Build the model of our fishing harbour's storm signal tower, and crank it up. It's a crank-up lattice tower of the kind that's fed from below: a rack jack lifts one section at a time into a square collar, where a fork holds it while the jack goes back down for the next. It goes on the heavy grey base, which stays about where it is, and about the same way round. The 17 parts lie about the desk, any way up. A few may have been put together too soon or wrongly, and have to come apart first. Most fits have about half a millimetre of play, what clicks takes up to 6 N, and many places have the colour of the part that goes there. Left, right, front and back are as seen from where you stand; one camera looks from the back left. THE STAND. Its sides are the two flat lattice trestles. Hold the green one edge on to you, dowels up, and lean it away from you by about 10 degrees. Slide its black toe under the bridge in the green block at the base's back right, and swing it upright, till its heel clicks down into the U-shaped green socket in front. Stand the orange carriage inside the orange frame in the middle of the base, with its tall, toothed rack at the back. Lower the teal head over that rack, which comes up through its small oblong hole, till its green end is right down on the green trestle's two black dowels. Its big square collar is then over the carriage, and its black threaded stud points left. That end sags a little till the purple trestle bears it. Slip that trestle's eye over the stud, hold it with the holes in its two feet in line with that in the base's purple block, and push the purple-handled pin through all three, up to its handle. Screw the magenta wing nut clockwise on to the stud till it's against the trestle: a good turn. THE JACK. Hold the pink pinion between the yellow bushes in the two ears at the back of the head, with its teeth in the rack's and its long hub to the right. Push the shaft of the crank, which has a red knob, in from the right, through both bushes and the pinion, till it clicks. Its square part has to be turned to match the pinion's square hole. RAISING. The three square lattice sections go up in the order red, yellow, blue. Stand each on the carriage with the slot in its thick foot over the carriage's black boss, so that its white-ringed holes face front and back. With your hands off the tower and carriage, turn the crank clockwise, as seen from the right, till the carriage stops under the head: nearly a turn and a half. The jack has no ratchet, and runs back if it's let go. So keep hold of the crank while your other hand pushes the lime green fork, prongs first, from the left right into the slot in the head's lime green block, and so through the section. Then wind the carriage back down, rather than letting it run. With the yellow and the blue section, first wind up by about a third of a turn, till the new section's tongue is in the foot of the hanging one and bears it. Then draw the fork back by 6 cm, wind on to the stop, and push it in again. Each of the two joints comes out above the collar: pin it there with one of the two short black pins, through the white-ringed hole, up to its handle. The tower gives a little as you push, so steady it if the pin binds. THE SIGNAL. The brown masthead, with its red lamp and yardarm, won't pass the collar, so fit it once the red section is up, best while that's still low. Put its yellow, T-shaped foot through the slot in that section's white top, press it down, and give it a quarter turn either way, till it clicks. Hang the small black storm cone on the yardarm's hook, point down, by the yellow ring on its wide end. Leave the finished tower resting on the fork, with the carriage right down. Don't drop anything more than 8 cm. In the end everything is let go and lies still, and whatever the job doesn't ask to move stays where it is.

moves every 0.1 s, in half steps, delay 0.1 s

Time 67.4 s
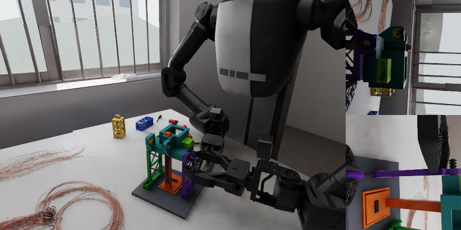C522 R524615389455537419413501549013e505551499 L512587374414499551551498586073e614527334

R495500488
R495500488
R495500488
R494500490
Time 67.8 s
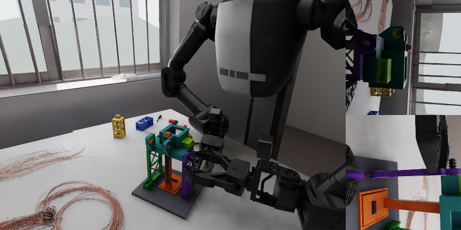C522 R523615387455537419413501549013e505551498 L512587374414499551551498586073e614527334

R494500490
R495498488
R495498488
R495500488
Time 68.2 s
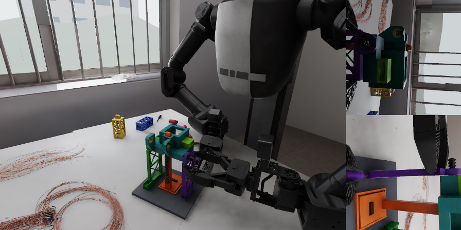C522 R523615386455537419413501549013e505551497 L512587374414499551551498586073e614527334

R495500488
R495498488
R494498490
R494500487
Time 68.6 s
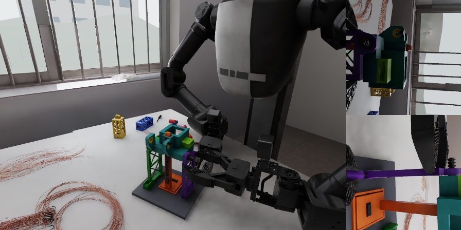C522 R522615384455537419413501549013e505551496 L512587374414499551551498586073e614527334

R494500487
R494498490
R498498494
R499500496
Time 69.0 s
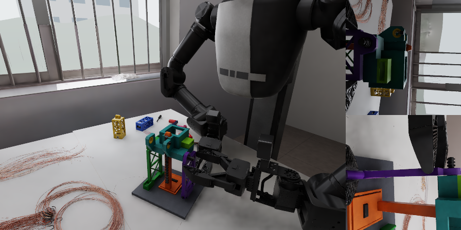C522 R521615383455537419413501549013e504551495 L512587374414499551551498586073e614527334

R499500496
R499498496
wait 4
R500500500500500500514 L500500500500500500514
R501500502500500500514 L500500500500500500514
R501498502500500500512 L502500499500500500511
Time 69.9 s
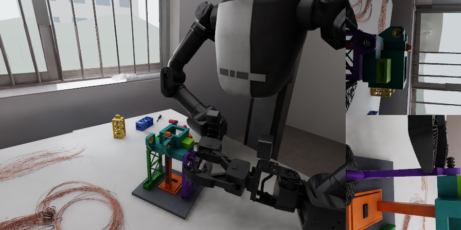C522 R521615383455537419413501549017e504551495 L512587374414499550550498586077e614528334

R501500502500500500506 L502502499500500500505
R508494515 L515502490
R515488529 L528504483
R523486536 L536504474
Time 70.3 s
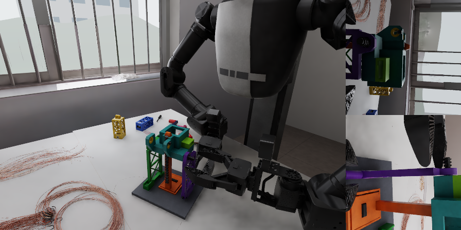C522 R521613384454537419413501549025e504550496 L513586373414498551551498586085e615527334

R526486533502496499500 L537504473500496497500
R528458520504478502540 L528492465516482488479
R526432512508462506540 L520478462531472481479
R501414544504450507540 L523466456543462476483
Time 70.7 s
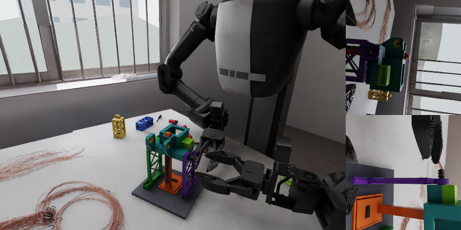C522 R527607389463539416408499539043e499544503 L519585367410499543543489590077e622524333

R487414583502442506526 L524458445550454472493
R468444618508448509515 L532464448556454470500
R463454625507456508507 L535468448556452470500
R463472634509460508500 L543480455555452468500
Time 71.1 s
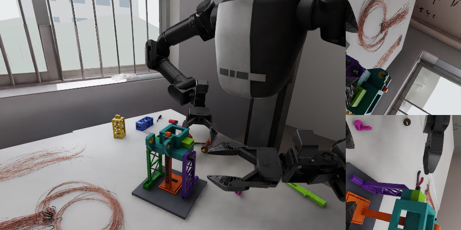C522 R526593403494540408400495504076e484522520 L523579356402507517512455588065e635514331

R458482635511464509500 L548484461555454468500
R457500633514466509500 L553496470556454470500
R454516633518466511500 L558502476554452471500
R453532631520466511500 L565516489556454473500
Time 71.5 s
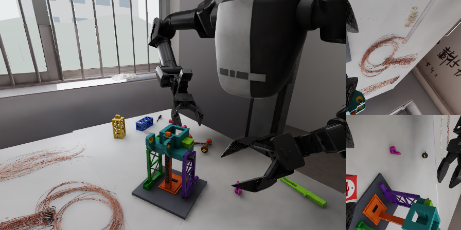C522 R520590434523548415405491469078e492496544 L534578346407533486465424554065e650501333

R452536627520466511500 L565520496556454475500
R453542626523466511500 L566530506554452477500
R453544626523468511500 L564532516554450480500
R455542625525468510500 L560544532559452483500
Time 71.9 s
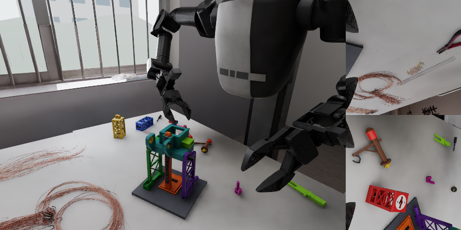C522 R514596458538561431416492446078e499488550 L547584345421555474441420510065e656495336

R456542629528466510500 L550544539558452487500
R456538623526468509500e505504503 L537542542556450488500
R457536618526470509500e501508502 L526532560558462497500
R473520566515484505500 L505522530533470498500
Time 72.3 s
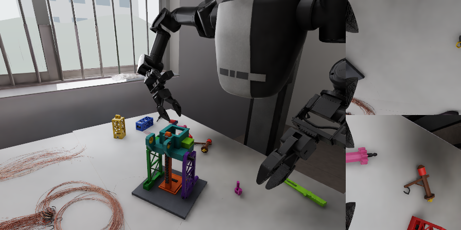C522 R506605484549574455433499426078e499487550 L560595353439576478437436455065e655495336

R481514548511488504500 L512542550550454493500e584610605
R483518563515482502500 L506556583571440493500e596660658
R479516558514484504500 L483558621589430499500e583702698
R485510537508490503500 L450550650596430506500e545718716
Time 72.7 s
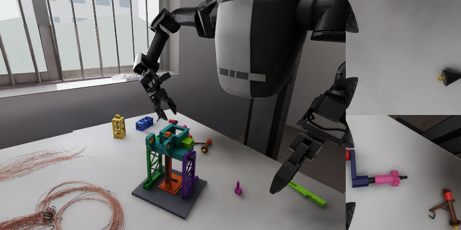C522 R501609501552581473445508417078e499488550 L569601354451585480448453428065e666503349

R493504517504496502500 L427524630580444512500e496682681
R498502504 L446506569550460509500
L481508524527474500500
L491506514518482500500
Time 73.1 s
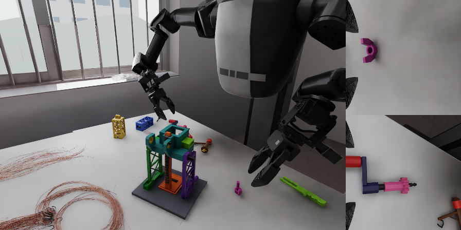C522 R500610504552582477447510416078e498488549 L561607374451587504480494402065e669532379

L495504507510492499500e489522539
Le494512521
L498502504
L501502504
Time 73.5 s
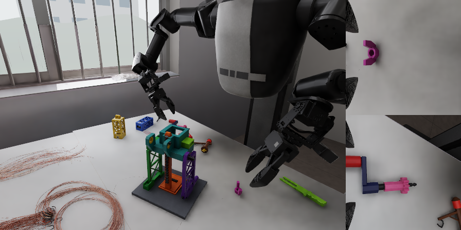C522 R500610504552582477447510416078e498488549 L560607375451587507485499401065e667536386

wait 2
L490516506
L482532510501498502500
L475540508e476530534
L477542507e473532539
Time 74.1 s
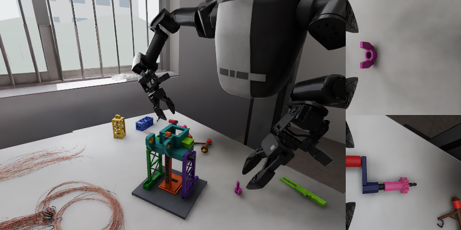C522 R500610504552582477447510416078e498489549 L558611376450587507486499401065e665538387

L476536513
L481528506
L489514499500498500468
L496504498500498500468e493508517
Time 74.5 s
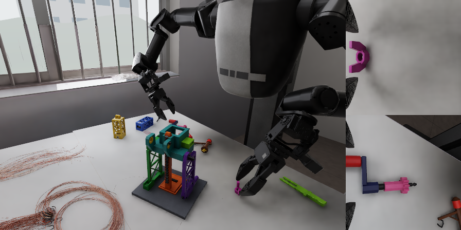C522 R500610504552582477447510416078e498489549 L555618377450586507486500401065e661543391

L499500498500500500476e498504515
L500500503500500500488
L500500500500500500488
L500500500500500500488
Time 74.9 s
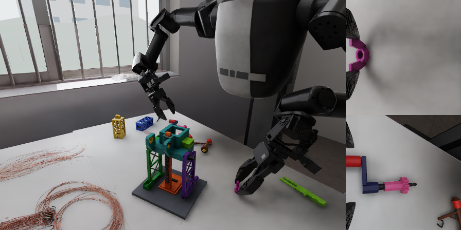C522 R500610504552582477447510416078e498489549 L554618377450586507487500401045e660544393

hold
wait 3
L500484500
L500468500
L496462498494506502490
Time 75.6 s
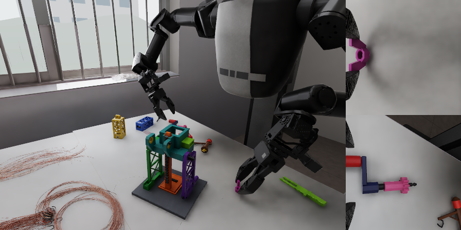C522 R500610504552582477447510416078e498489549 L554616377451587507487501401045e661544393

L493468495490510504490e506496498
L485476495475524508490e517484483
L473482500464538513490
L472486498454548517490
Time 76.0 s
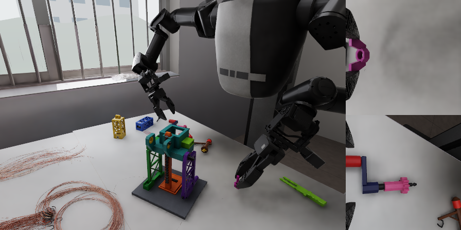C522 R500610504552582477447510416078e498489549 L551610375447585501475486404045e663541389

L471486494448554519490
L472488495446556518490
L471488494445554519490
L469484492446554520490e500462433
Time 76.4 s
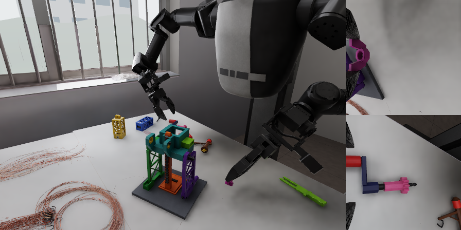C522 R500610504552582477447510416078e498489549 L545606373435576493451452427045e667533375

L472484492447556522490
L473482487449556523490
L473484484447556522490
L474480483447556522490
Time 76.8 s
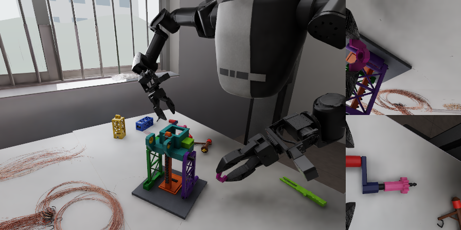C522 R500610504552582477447510416078e498489549 L537601372419558497443420482045e665524360

L476478484449556523490
L476476481450558525490
L477476480450558522490
L479474476449556523490e474484467
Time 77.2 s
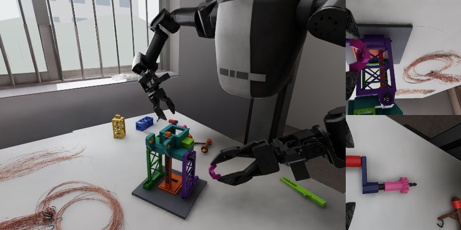C522 R500610504552582477447510416078e498489549 L531596370411544515463414534045e659518348

L477472477450556525490e475494474
L476470473450556522490
L472466471450558522490
L473466476452556521490
